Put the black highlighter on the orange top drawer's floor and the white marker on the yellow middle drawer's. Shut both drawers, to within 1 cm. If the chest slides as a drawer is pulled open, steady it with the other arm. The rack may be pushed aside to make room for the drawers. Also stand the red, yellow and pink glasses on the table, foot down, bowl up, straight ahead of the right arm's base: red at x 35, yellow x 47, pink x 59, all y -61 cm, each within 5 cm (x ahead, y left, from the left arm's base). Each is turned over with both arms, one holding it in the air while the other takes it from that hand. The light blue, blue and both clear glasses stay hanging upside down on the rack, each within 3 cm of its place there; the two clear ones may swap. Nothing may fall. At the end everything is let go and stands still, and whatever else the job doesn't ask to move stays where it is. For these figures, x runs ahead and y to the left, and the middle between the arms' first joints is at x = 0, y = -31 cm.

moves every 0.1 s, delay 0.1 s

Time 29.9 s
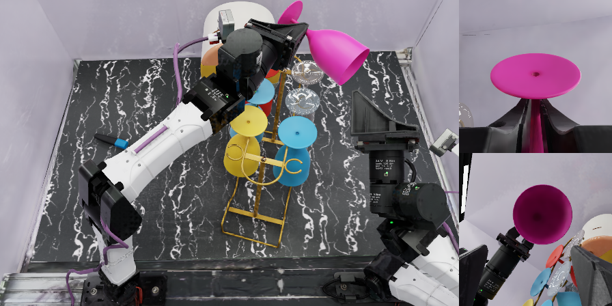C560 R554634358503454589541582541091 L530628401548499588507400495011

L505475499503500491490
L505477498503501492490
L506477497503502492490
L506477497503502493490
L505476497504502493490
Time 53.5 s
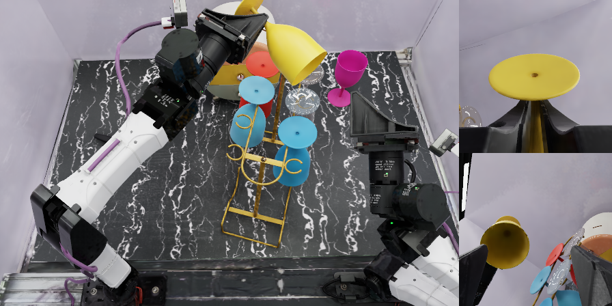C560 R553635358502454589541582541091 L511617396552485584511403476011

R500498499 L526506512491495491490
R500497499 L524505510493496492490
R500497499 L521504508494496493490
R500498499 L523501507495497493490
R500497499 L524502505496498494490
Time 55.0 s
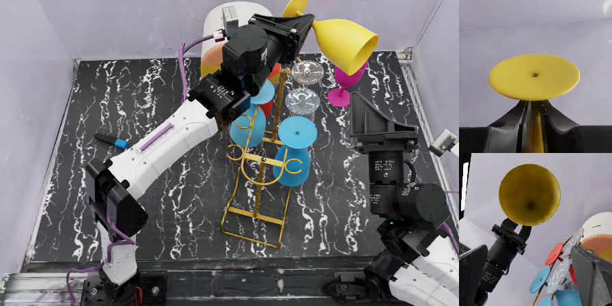C560 R553635358502454589541582541091 L532623402548495588500400494011

R500498499 L505497499
R500498499 L505496499
R500498499 L505496499
R501498499 L505496499
R501498500 L504496499
L503496499
L501495500
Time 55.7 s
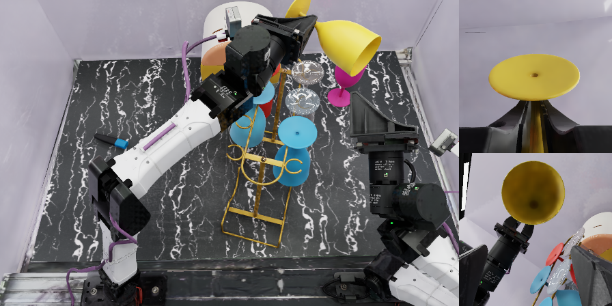C560 R553635358502454589541581542091 L533624402548495587500400494011

L500494500
L500495500
L499497500
hold
hold
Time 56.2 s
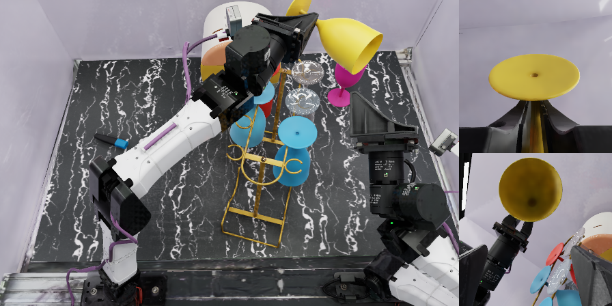C560 R553635358502454589541581542091 L533622402548492587498400492011

hold
hold
R498494503502500502500
R497489507504500504500
R489488519504500504500
R481488529503500503500
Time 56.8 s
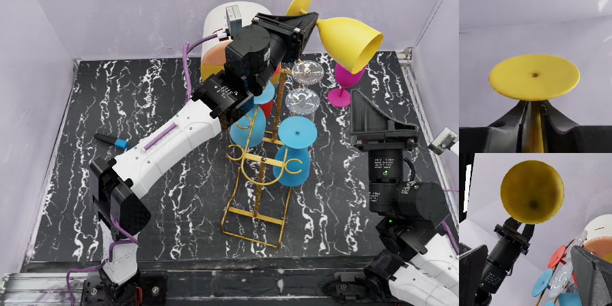C560 R553633360503452588540581542091 L533622402548492587498400492011

R483491524502499502500
R484490526501498501500
R489489525501498501500
R493483521502498503500
R494486523501497502500
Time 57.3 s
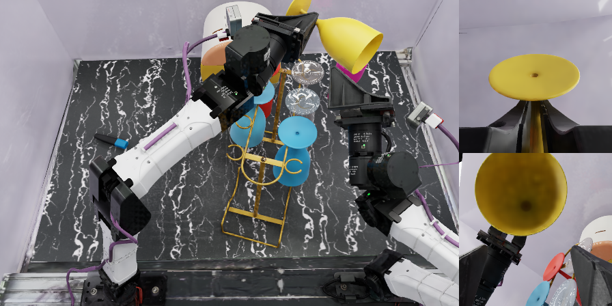C560 R546632372503454589542581540091 L533622402548492587498400492011

R496491522499497501500
R501490520
R499494513
R501497513497498499500
R504496515497499499500
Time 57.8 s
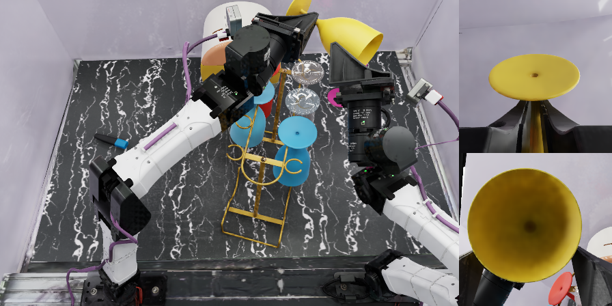C560 R546627380503453588541581542091 L533622402548492587498400492011

R507494514498501500500
R506496511
R502502506497500500500
R501503504
R500503503
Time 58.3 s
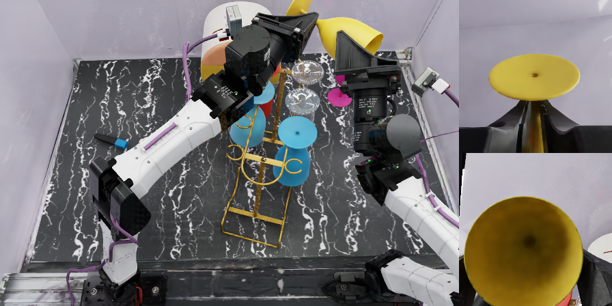C560 R549624384504453588541581542091 L533622402548492587498400492011

R499504503
R499504503498500500496
R499504502
R499504502
R500503501
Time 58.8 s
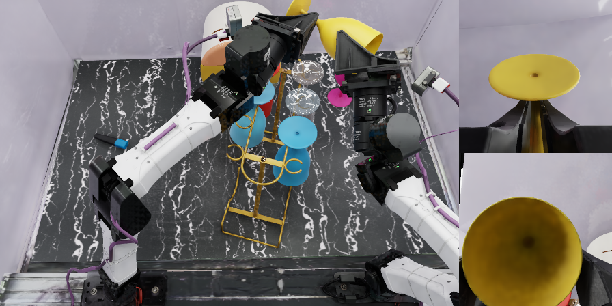C560 R549625384504453588541581541088 L533622402548492587498400492011

hold
hold
R500501500500501500494
R500500500500501500494
R501500500500501500495
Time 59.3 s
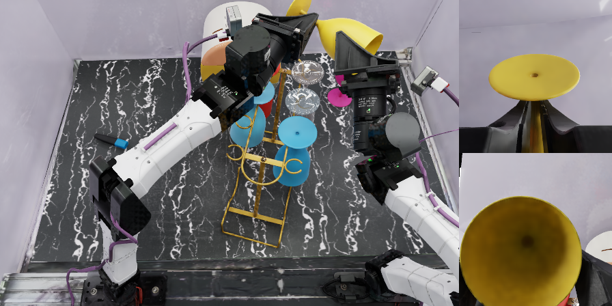C560 R549625384504454589541582540084 L533623402548493587498400493011

R502500501 L500497499
R502500501 L500497499
L500497499
R501500500500501500460 L499497500
R502500501500501500460 L500497500
R502500501500501500460 L500497500
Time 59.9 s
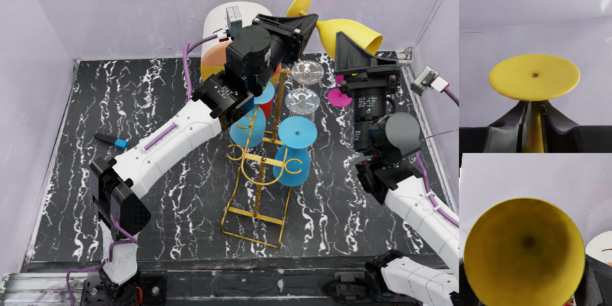C560 R549625384504454589541582540081 L534623402548493587499400493011

R501500500500501500460 L500497500
R500500500500500500460 L500497500
L500497500
L500498500
L500497500
L499497500
L499497500
L500497500
L500498499
L500498500
L499497500
L499497500
L500498500
L500498499
L500498499
L500498500500500499535
L500498500500500499535
L500498500500500499531
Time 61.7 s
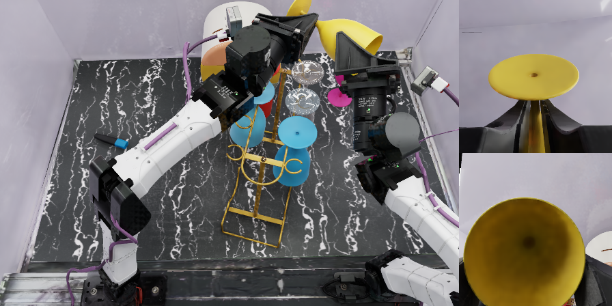C560 R549625384505454589541582540081 L533623402548493587498400493028

R499499499 L500502500
R499498498 L501505501
R499498498 L500506501
R499498498 L500506501
R499498498 L501506501
R499498498 L501506500
R499498498 L497503493500500502500
R499498498 L493501486501500501500
R499498498 L483501475504501504491
R499498498 L473495465508503505491
